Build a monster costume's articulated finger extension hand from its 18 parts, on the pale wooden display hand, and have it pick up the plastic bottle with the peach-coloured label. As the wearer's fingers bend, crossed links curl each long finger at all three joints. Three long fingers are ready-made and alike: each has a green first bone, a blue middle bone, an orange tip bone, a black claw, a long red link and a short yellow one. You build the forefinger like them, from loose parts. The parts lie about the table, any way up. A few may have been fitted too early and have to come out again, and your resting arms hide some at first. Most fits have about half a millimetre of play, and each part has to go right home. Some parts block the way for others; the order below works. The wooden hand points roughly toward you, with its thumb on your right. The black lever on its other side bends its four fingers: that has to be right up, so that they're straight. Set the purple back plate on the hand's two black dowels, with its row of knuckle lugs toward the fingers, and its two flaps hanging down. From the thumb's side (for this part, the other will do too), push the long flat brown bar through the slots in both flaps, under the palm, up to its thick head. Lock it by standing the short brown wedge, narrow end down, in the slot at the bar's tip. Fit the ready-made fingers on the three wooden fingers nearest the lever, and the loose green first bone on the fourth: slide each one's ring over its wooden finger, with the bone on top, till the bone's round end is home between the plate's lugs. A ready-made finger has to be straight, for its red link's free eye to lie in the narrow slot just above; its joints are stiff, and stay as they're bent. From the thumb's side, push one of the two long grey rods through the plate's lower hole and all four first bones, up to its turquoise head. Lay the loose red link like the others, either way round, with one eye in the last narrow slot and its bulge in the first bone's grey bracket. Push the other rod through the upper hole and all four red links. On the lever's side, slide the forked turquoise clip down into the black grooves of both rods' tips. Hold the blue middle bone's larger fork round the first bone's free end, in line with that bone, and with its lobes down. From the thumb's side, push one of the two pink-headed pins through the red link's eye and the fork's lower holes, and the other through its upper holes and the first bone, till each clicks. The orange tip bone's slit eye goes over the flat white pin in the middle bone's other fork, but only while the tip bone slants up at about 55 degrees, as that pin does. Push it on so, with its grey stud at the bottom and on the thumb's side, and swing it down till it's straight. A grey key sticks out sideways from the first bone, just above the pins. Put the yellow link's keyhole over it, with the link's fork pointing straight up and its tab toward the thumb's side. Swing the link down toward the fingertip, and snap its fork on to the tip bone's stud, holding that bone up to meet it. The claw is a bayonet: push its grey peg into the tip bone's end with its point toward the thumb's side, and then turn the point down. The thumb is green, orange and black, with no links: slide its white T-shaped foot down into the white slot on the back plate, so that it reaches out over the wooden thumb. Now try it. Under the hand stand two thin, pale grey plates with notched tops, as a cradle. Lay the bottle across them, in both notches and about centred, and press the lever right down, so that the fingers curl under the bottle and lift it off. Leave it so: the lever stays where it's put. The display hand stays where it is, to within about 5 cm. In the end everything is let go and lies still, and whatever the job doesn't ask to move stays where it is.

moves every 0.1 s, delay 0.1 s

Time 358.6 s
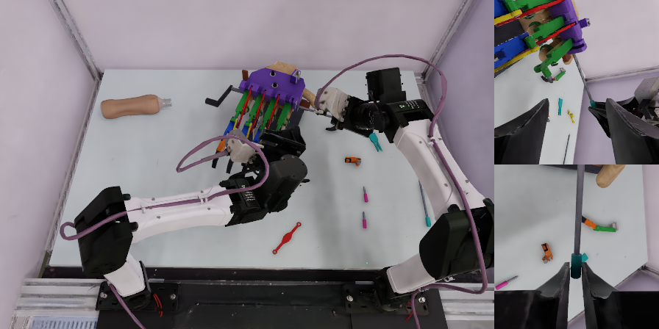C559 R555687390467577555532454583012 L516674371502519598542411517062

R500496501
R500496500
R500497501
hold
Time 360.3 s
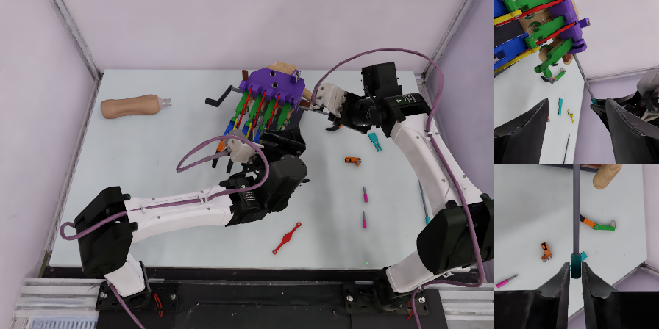C559 R554686391470578555532455583011 L516674371502519598542411517062

R480500508502499502500
R480500508502499502500
R480500508502499502500
R481500508502499502500
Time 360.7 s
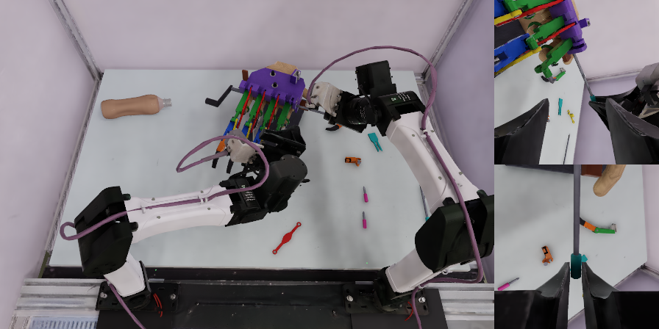C559 R552686392470578554532455583011 L516674371502519598542411517062

R480499509502498502500
R480499508502498502500
R481499508502499502500
R479499508503498503500
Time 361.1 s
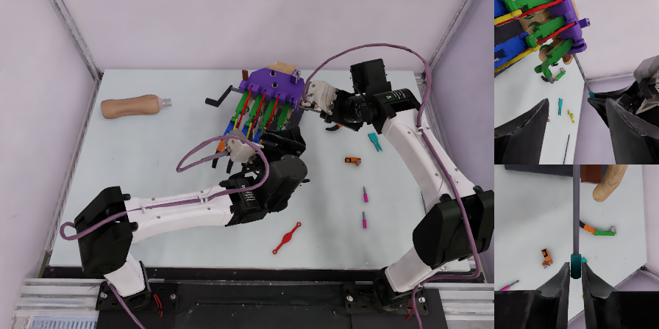C559 R550686393471579554532455583011 L516674371502519598542411517062

R477499509503498503500
R476499509503497503500
R477498510503498503500
R478498509503498503500
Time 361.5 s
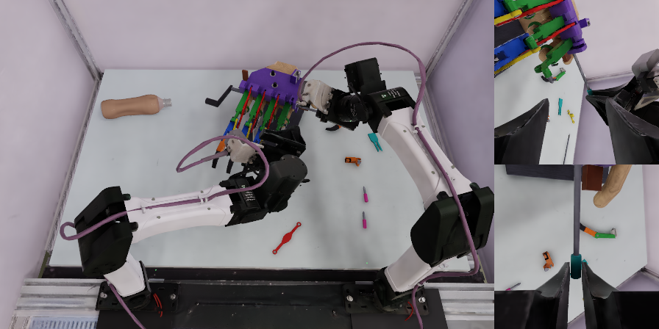C559 R547686393471579554532455583011 L516674371502519598542411517062

R480498509503498503500
R479498509503498503500
R479498509503498502500
R479498509503499502500
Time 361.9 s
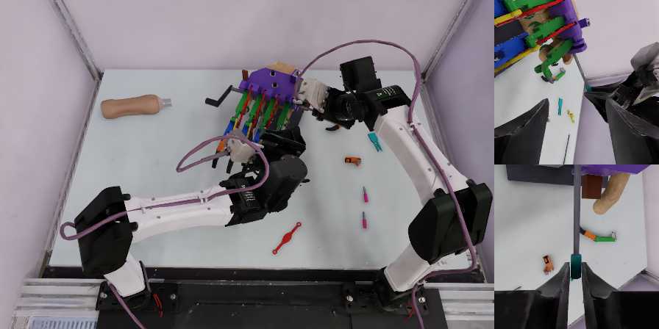C559 R545686394470579554532456584011 L516674371502519598542411517062

R479498509503499502500
R478498509504498502500
R479498509504498503500
R479498509504498503500
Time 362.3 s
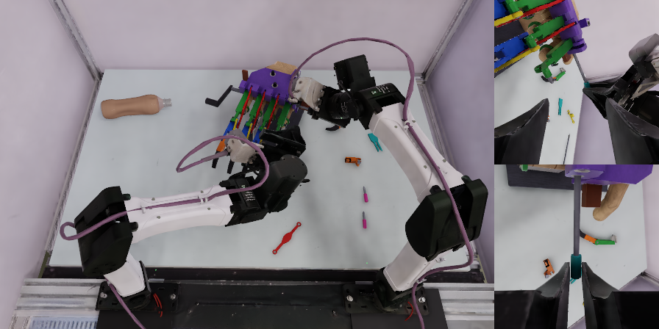C559 R543687395471579554532456584011 L516674371502519598542411517062

R478498510503498503500
R478497510503498503500
R477497510503498502500
R477497509504498502500
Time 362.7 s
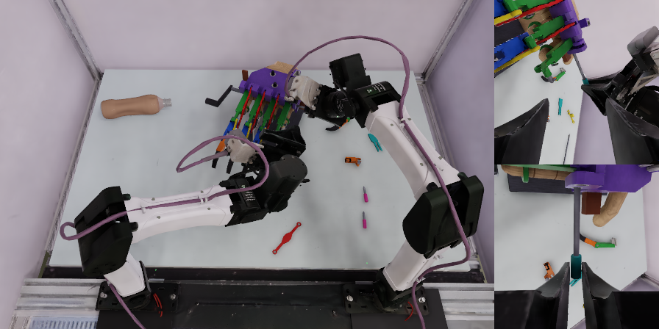C559 R541687396470579553532456584011 L516674371502519598542411517062

R478497509504498502500
R478498509504499503500
R478498509504499503500
R478497509504499503500
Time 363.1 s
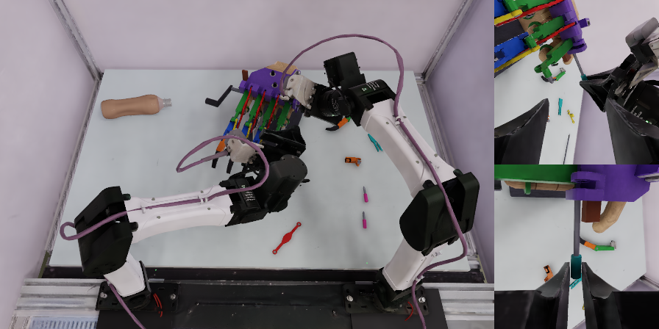C559 R538687397470579553532456584011 L516674371502519598542411517062

R478497510504498502500
R477497510504498502500
R478497509504498502500
R478497509504498503500
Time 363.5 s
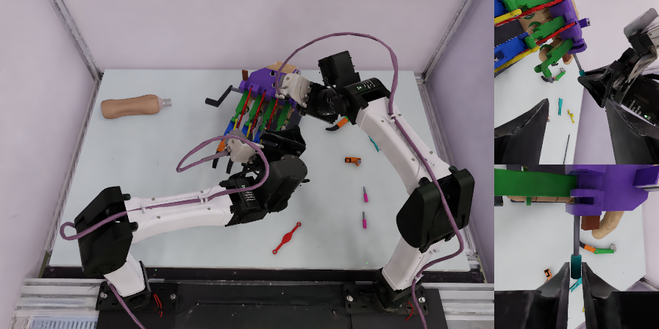C559 R536687398470579553532456584012 L516674371502519598542411517062

R478497509504498503500
R478497509504499503500
R478497509504499503500
R478497509504499502500
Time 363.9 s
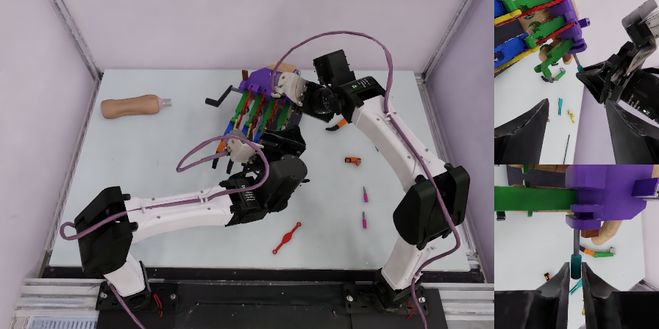C559 R533687399470579553532456584012 L516674371502519598542411517062

R479497509503499502500
R480497508503499502500
R500500500500500500500
R500500500
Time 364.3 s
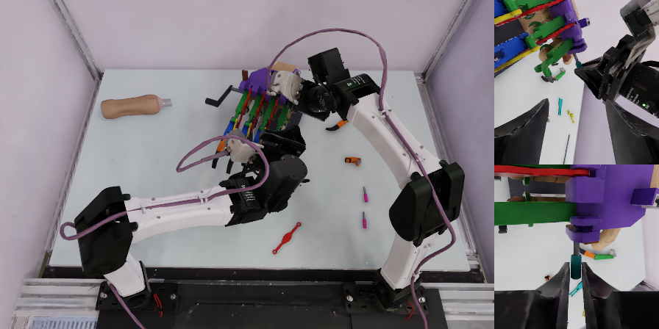C559 R531687400470580553532456584011 L516674371502519598542411517062

hold
R498500499
R499499497
R501498496
R501498496
R501498496
R501498496
R501498496
R501498496
R500498496
R500498497
